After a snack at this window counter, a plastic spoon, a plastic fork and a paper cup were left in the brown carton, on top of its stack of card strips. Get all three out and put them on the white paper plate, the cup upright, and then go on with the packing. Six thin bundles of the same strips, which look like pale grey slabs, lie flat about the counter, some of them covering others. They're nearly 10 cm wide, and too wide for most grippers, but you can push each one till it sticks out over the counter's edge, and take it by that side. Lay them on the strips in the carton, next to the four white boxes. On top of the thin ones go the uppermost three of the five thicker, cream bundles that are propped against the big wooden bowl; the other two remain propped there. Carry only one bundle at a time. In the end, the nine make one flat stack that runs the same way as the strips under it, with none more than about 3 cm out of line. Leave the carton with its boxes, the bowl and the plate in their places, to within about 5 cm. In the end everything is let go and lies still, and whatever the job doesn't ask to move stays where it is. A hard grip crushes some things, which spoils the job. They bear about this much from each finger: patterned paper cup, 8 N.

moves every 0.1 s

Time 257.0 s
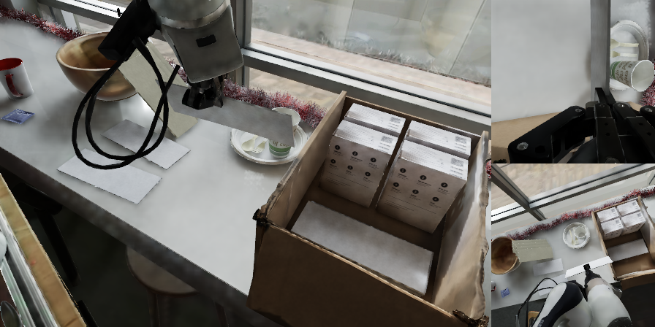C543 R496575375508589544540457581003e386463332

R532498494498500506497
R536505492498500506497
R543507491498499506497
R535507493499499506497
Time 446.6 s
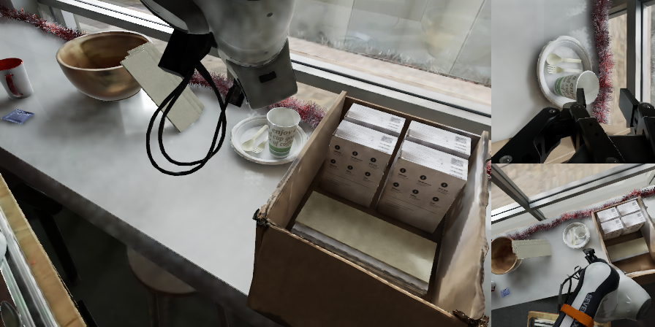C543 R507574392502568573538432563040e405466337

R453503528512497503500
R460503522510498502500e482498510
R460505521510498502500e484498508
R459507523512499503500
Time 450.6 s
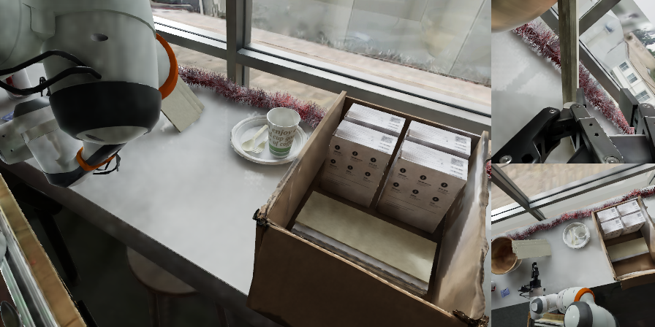C543 R433619453556511582559425470040e468536339

R506502504501509498500e504551485
R507499503501507498500e503540485
R509498501501506498500
R512497498500506498500
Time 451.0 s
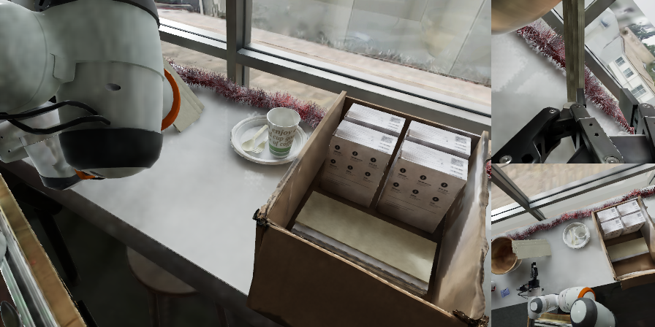C543 R432620454559510580558426467040e469545337

R512495497500505498500
R512493497500504497500
R511492498500504497500
R509493498500503498500
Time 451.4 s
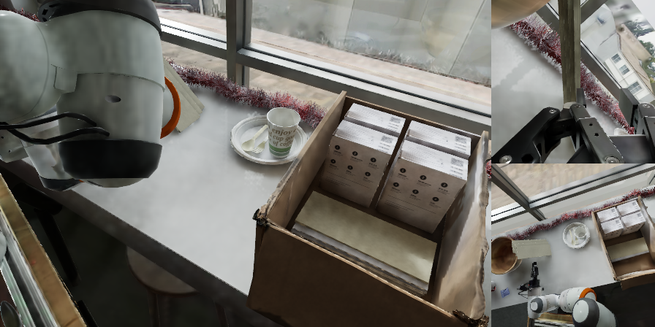C543 R434620454561510579556425466040e469547336

R505495499
R502496500
R500497500
R499498500
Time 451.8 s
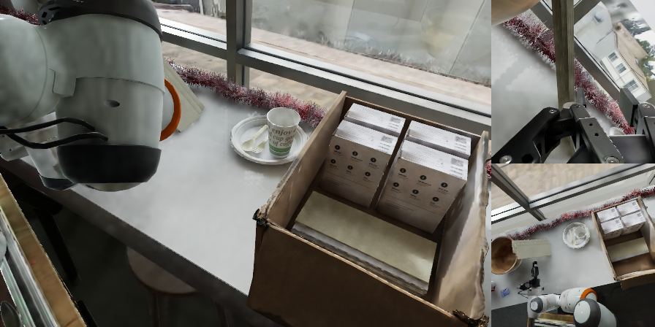C543 R435619454562509578555424465040e469548335

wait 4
R499505507
R499511515
R499516523
R499519528e496525520
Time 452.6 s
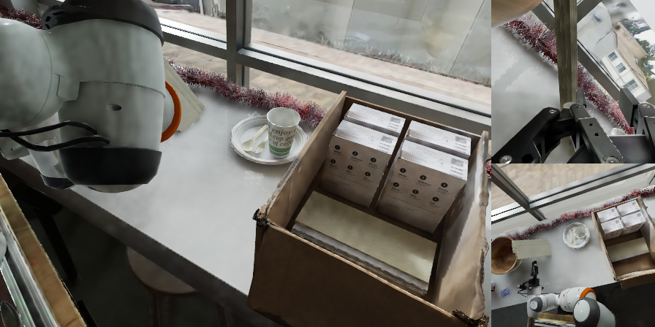C543 R435620456562509578555425464040e469549336

R498518526e496523518
R499515525
R501513523
R501511519
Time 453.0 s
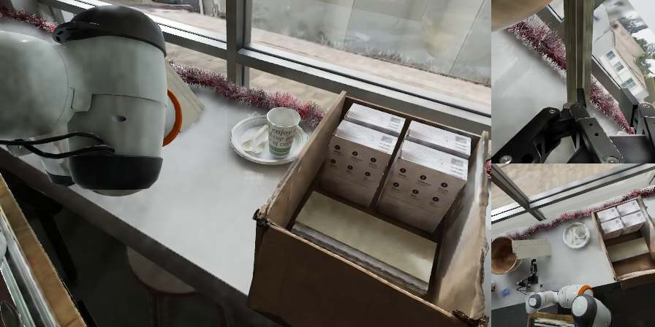C543 R435622461563508577554425463040e468554339

R502509518
R502509517
R503508517499497500500
R503509517499497500500
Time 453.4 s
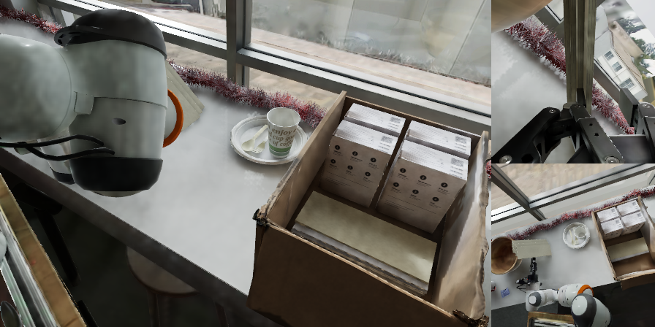C543 R437622463564507577554424463040e468555340

R502509518498497501500
R502508518498497501500
R500508516498498501500
R499508513498498501500
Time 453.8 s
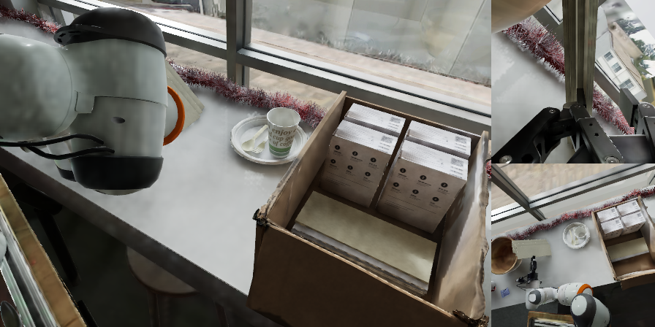C543 R439622465564507577554424463040e468555340

R497509511498497501500
R497510510498497501500
R497510509498497501500
R498509509498498501500
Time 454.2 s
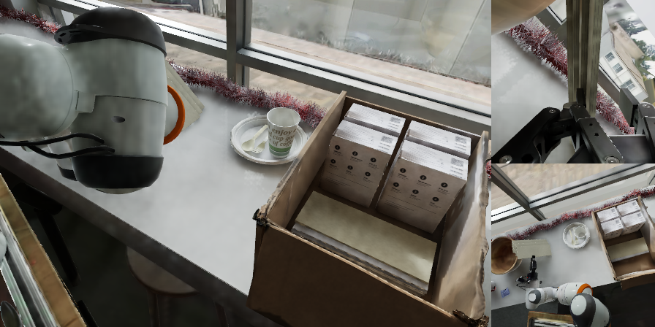C543 R438623466563508577554424464040e468555341

R498507508
R498504506
R499502504
hold
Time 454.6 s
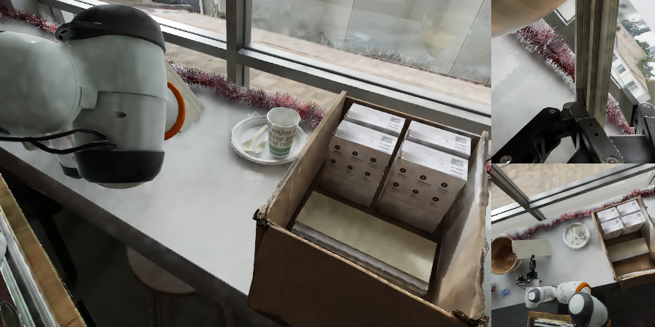C543 R438625468562509578554424465040e467555343

hold
hold
hold
hold
hold
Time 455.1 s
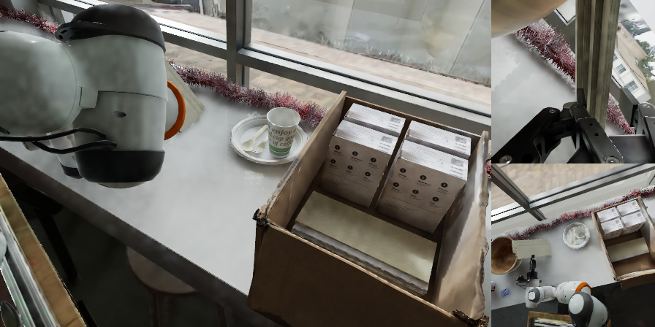C543 R438625468562509578555424465040e467555343

hold
hold
hold
hold
R500500498500500500460
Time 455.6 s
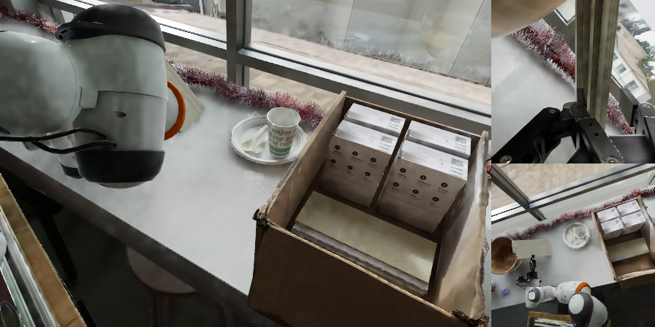C543 R438625468562509578555424465039e467555343

R500500498500500500460
R500500498500500500462
R500500499500500500472
R499500499500500500481
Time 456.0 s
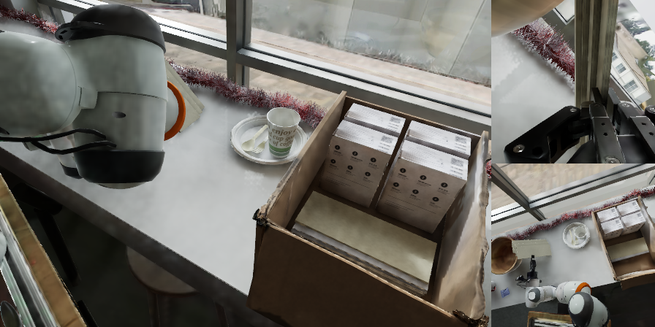C543 R438625468562509578555424465009e467555343

R499500499500500500490
R499500499500500500491
R499500499500500500491
R499500499500500500491
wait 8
R501494498
R503489497
R505483496
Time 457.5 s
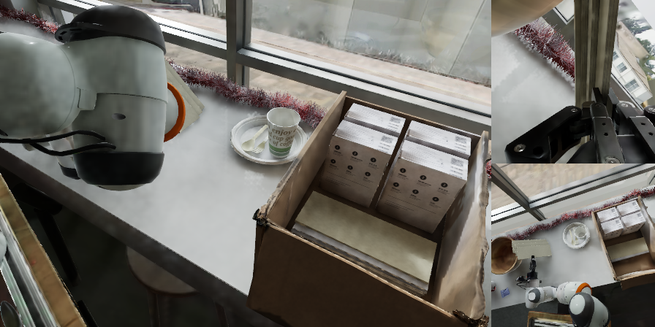C543 R438624467562510578556425465008e468555341

R507478496
R503457490500498499491e505480471
R497438484500497498491e505473459
R499438476498489496491
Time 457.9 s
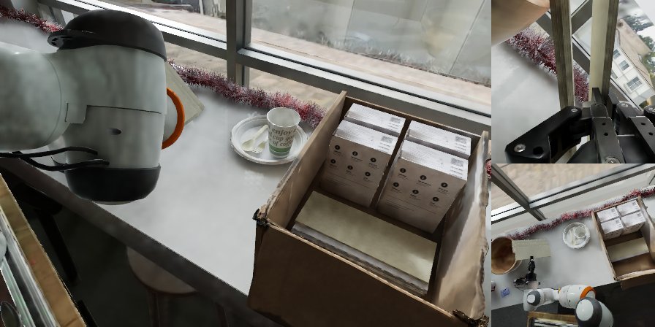C543 R437615464561510578558427464008e468553333

R503446470497481495491
R511462467495475493491e491419425
R517471466495472491491e483412432
R519477467496471491491
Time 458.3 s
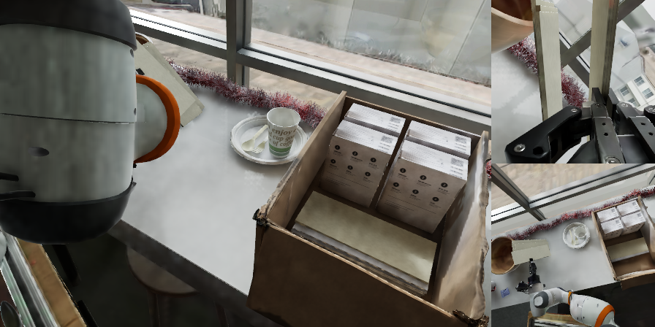C543 R439606456542513590563425481008e467539311

R517480470496471492491
R514481474496471493491
R513481478496471493491
R515483480496471493491
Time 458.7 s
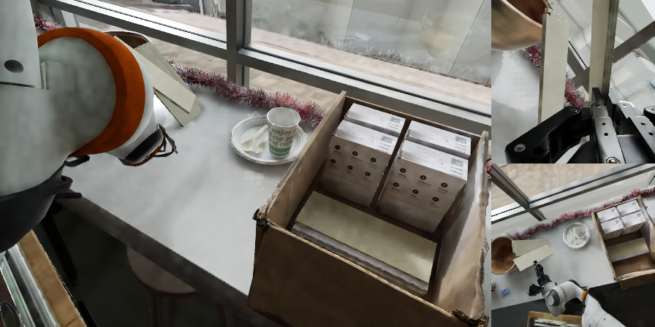C543 R441602446514514598563422502008e459524296

R518484481495471494491
R519484483495473495491
R520485490497482496491
R518484495499486497491e491501485
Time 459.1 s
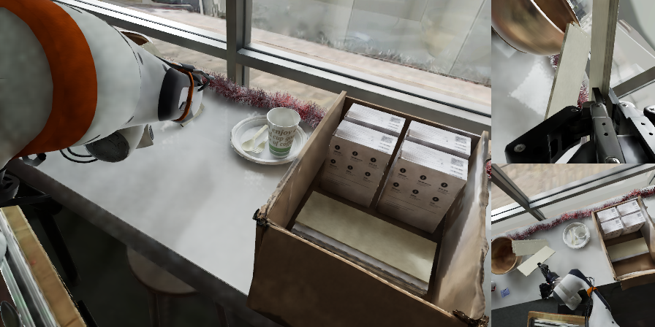C543 R445600438488521597556421524008e454519288

R514484499501489498491e493493493
R512482494500484498491
R512480488499479497491
R517475478497476496491
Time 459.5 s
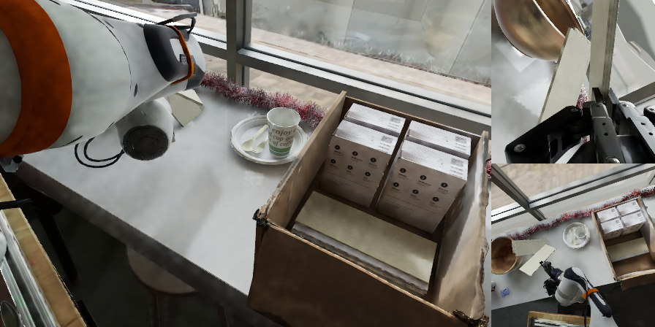C543 R449597436474519595551419530008e451516287

R519474469493473495491
R516481472491478495491
R520482473489482493491
R523480475489486492491
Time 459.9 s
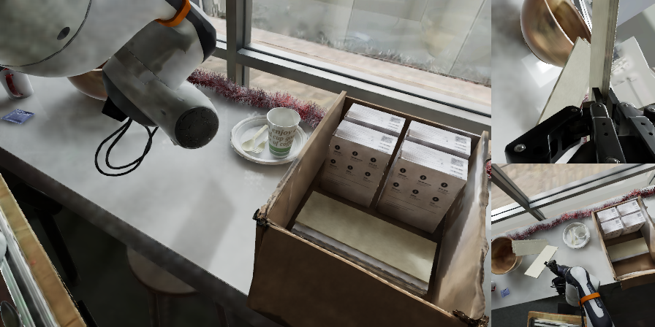C543 R455593427459526588541420543008e443498292

R528474475490487491491
R524475480493490492491
R526472481493493492491
R528471481492495491491e466459528
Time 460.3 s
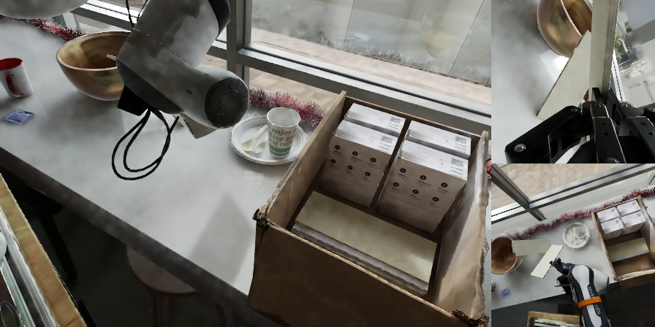C543 R464589420457535583533421551008e435487296

R532468480492496490491e463459530
R527471483493496492491
R528472483492498491491
R529471483491499491491
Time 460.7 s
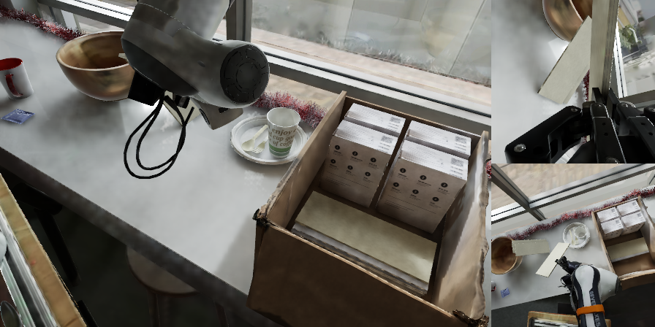C543 R473583414461543581528422555008e427480300

R533468482491500490491
R527472486492499491491
R529474485492499492491
R531475484491500492491
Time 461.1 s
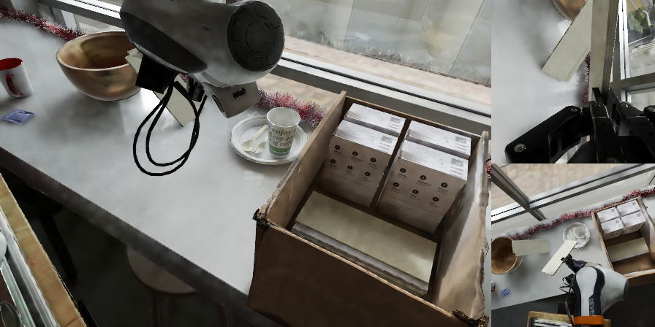C543 R482578408469552579525424560008e420474303

R537473482490500491491
R531474487492500492491
R533476486491500492491
R534478486490501493491e486486533
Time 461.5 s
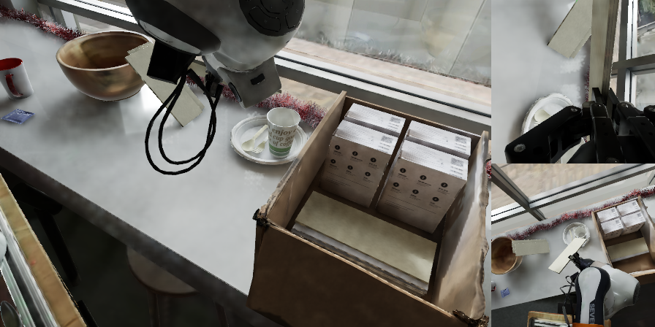C543 R492574401476560577523427564008e416472307

R539477483489502492491e487487535
R533479487490501493491
R534481487489501494491
R537483486488502494491
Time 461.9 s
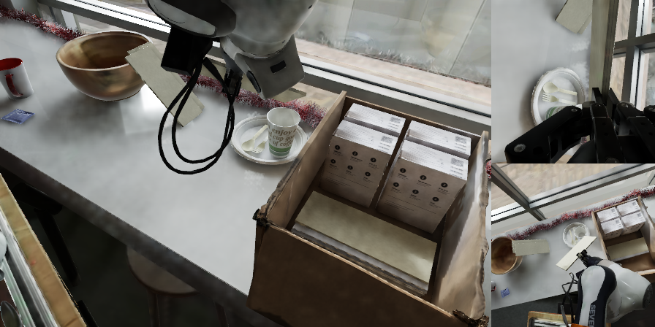C543 R502571395485567572523431569008e413469312

R542483483487503493491
R536483487489502494491
R538485488488503494491
R540487488487504494491
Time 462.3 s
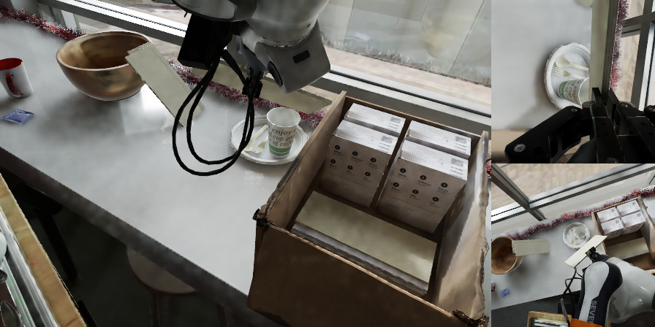C543 R511571388492575566525438574008e413468317

R546488486486505494491
R540486491489504494491
R542486491489505494491
R544487490489506494491
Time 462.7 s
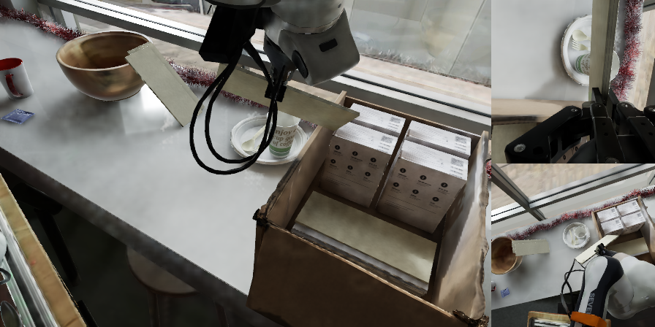C543 R522572381499583555528447580008e416469319

R548489488489507493491
R540488494493505494491
R541489494493505495491
R544490492492506495491
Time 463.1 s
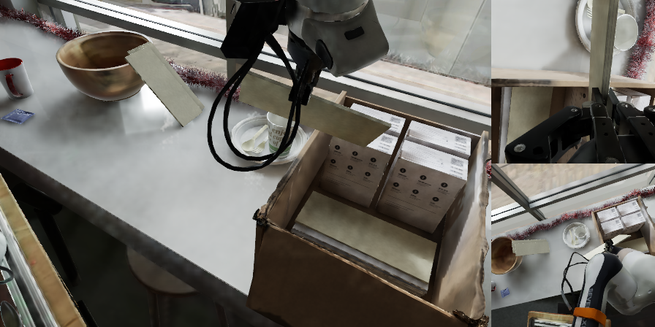C543 R532573374506589544533456584008e420471319

R549491490491507494491
R542490495494505495491
R543491495493506495491
R546492492492506495491e524513503
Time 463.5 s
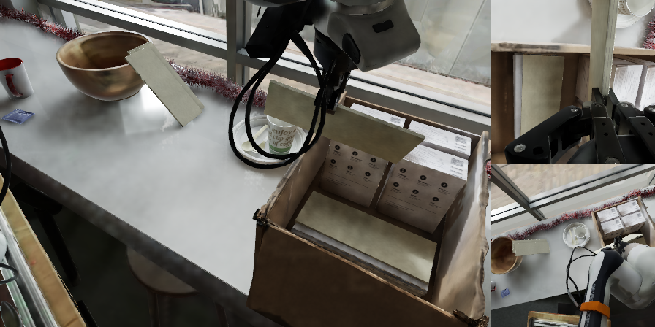C543 R542574368513593534539463585008e425473317

R549493490491507494491
R543492494493505495491
R539492496493505496491
R536492497494504496491
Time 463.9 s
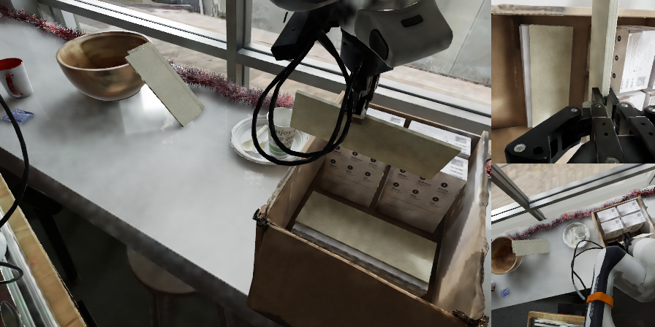C543 R552575363518595524544470585008e430476318

R534492498495503496491
R530492500496502497491
R526492502496502497491
R523492503497501498491
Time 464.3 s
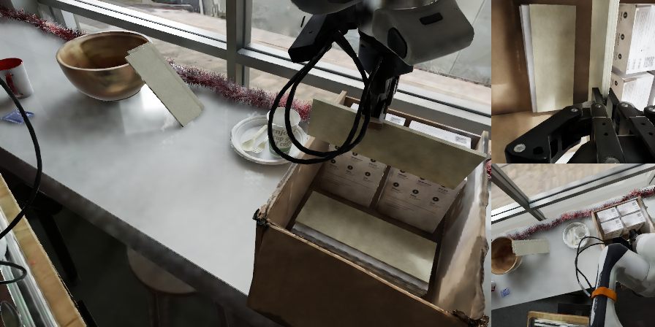C543 R558575360522596519547473584008e434479318

R520492504497500498491
R519492504497500498491
R518492503497500498491
R517492503497500499491
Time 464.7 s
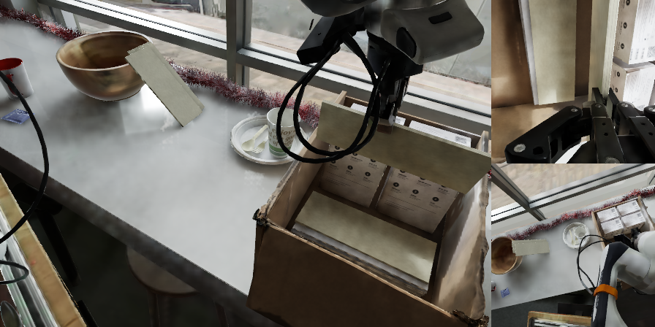C543 R562575358524596516549474583008e436480319

R515492505
R512492506
R509492507
R507492507
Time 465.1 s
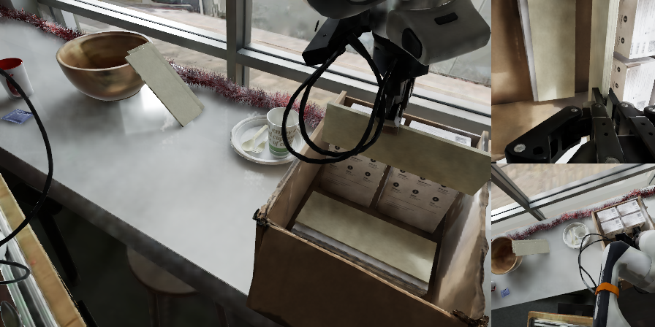C543 R564576358524596515549475583008e437481319

R506491507
R506491507
R505492507
R504495505
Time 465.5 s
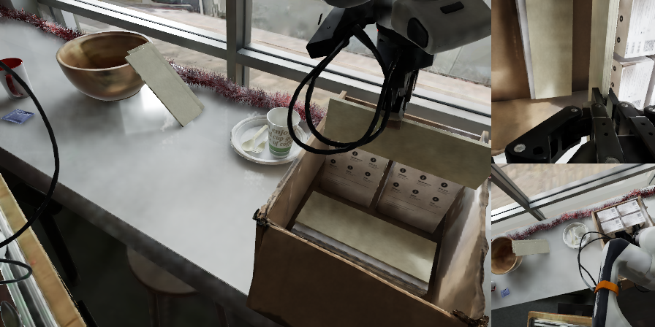C543 R565573359524596514548475584008e438481319

R502499502
hold
R500502498
hold
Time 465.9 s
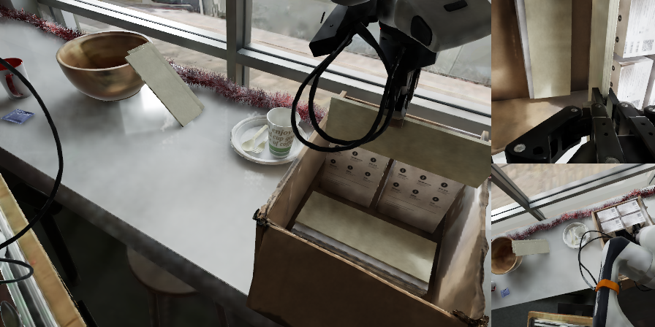C543 R565574360524596514548476584008e438482319

hold
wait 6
R499514500
R499529500
R500541501
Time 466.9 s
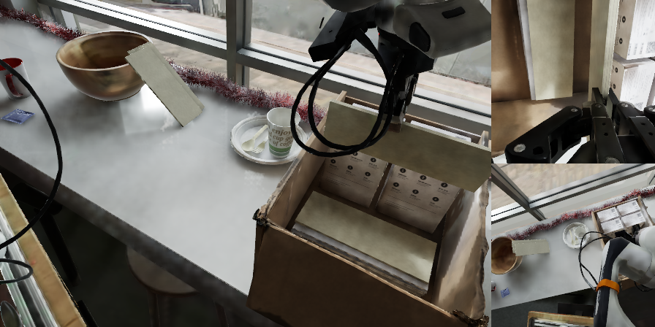C543 R565577359523596514548477585008e439483319

R501551501
R502554502
R502552503
R502551503
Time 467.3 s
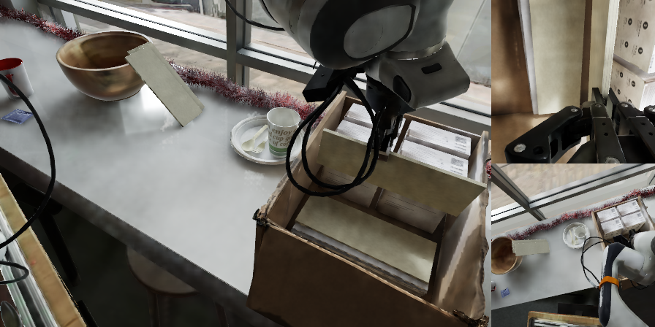C543 R565592359522597513548477585008e444487318

R502547503501501497491e515515505
R502541503501501497491e513513507
R501535503
R500529504
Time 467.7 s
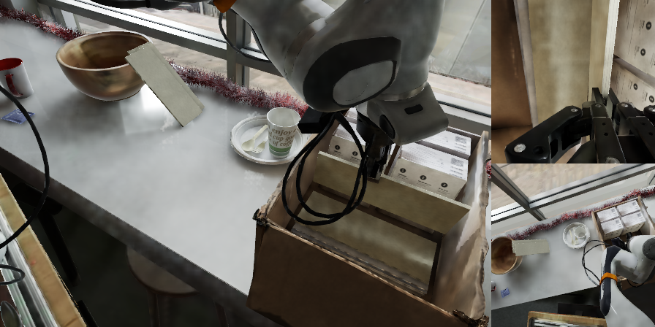C543 R565604359522596514548477585008e448491318

R500523503
R500519502
R500516501
R500514501
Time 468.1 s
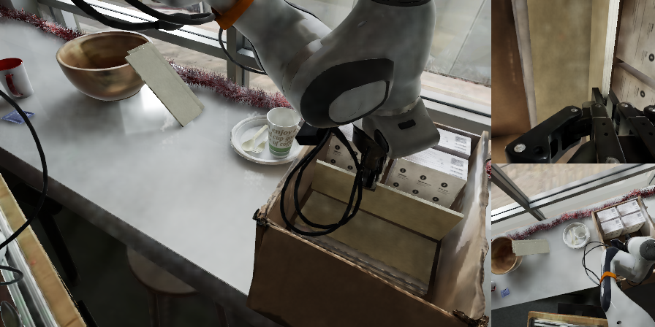C543 R565609359522596514548477585008e450494319

R500514502
R500512502
R500512502
R500512502
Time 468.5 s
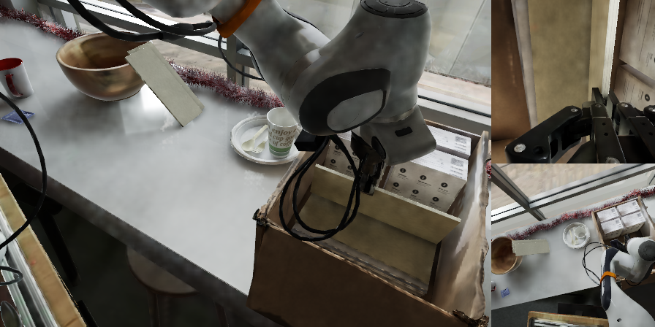C543 R565612359523596514548477585008e451495319

R500511502
R500509502
R500506502
R500504502
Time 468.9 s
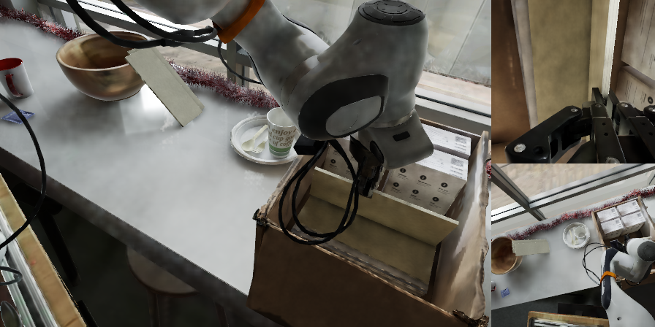C543 R565613359523596514548477585008e452496319

R500504502
R499504502
R499503501
R499502501
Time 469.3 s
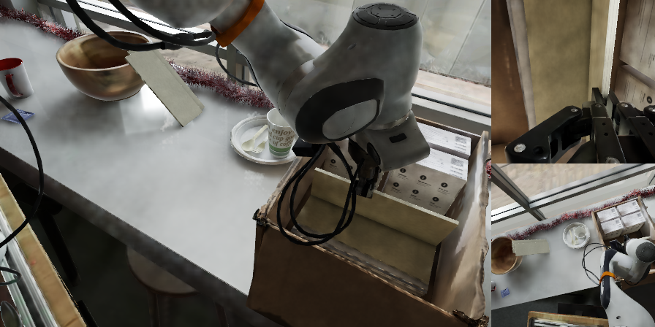C543 R565614359524596514548475584008e452496319

hold
hold
hold
hold
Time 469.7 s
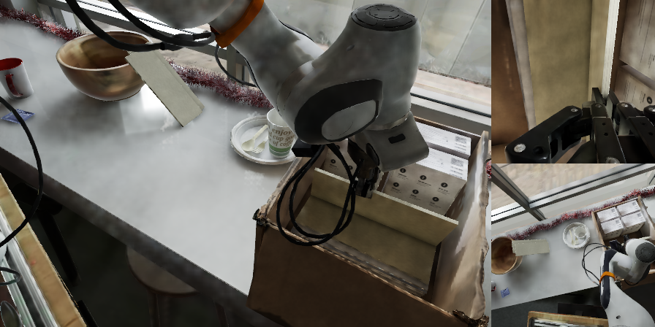C543 R565614359525596514548475584008e452496319

R498502499500500501532
R498504497500500501532
R497506496500500502531
R497507495501500502522
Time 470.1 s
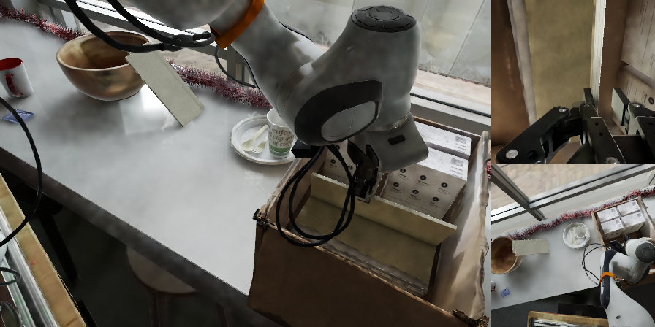C543 R565614359524596514548476584030e452496319

R496508495501500502514
R496509495501499502505
R496509495
R496509496502499502500
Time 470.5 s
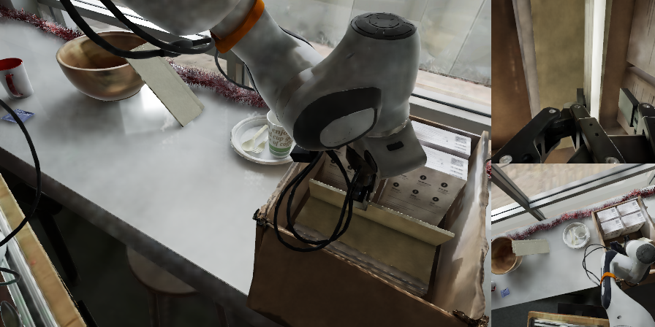C543 R564616358523596514549476584040e452496318

R496509496502499502500
R497509496502498502500
R496510495502498502500
R495511494502498502500
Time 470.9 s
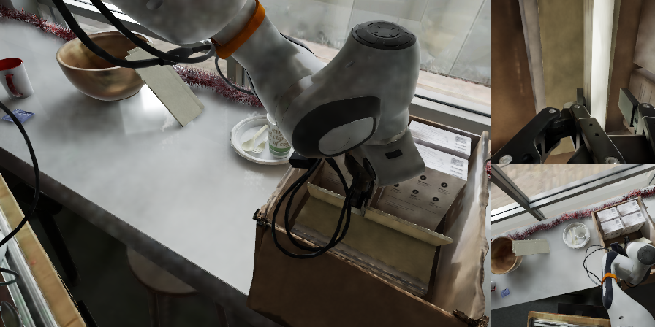C543 R563618356522597514550477584040e453497317

R493514492502498501500
R492516490502498501500
R492518489501498501500
R492519489500498501500
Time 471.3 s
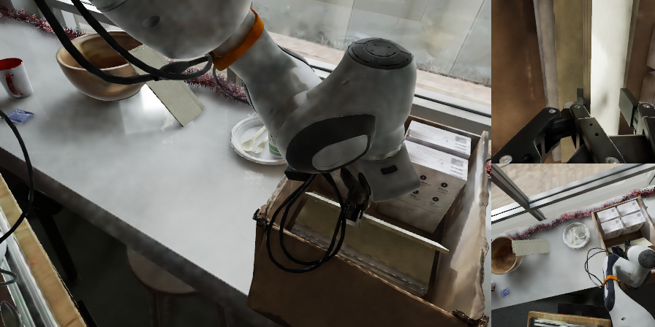C543 R561623352521597514550477583040e453498316

R493520490499497502500
R494520492498497502500
R495520493497497502500e506508505
R496520495497498502500
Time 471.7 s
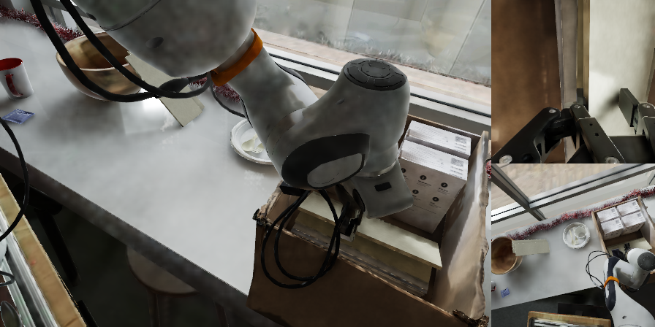C543 R559628349519597512550480584040e454500316

R495515493497498502500
R492513488497498503500
R491495486497499503500
R490476485497499503500
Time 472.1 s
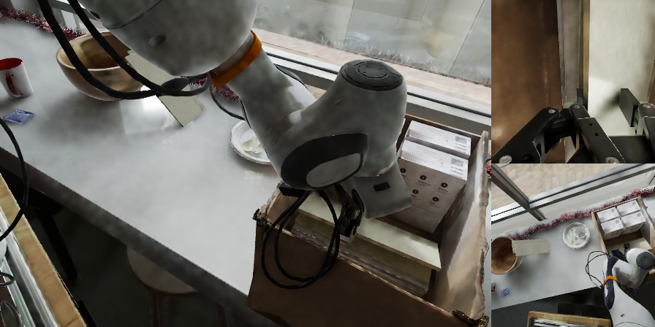C543 R559628349519598511550481585040e454499317

R490452485497499503500
R490430487498499503500
R485416495500498504500
R479411502502497504500e454450512
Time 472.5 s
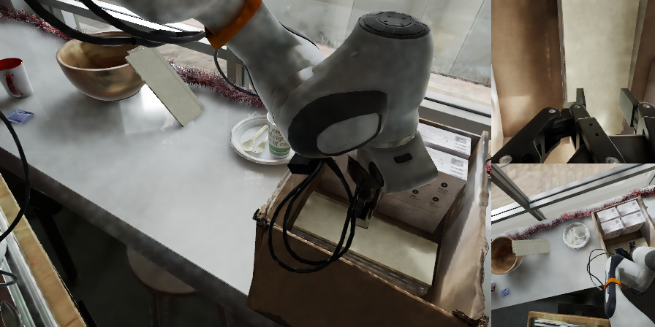C543 R561611346521597509550481584040e447491317

R466418513506495505500e450451513
R456426522509493505500
R450444527511492505500
R448460527512492504500
